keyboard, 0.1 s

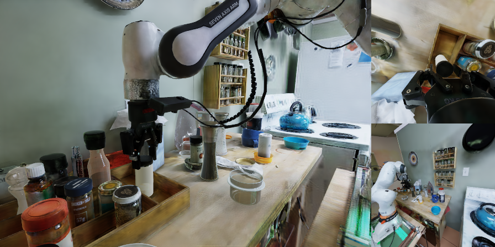R -111 197 484, -1 100 0, -45 -1 -89, 65. Camera 301, 0 19 98, 100 0 0

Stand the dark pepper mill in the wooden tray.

> r1 z5
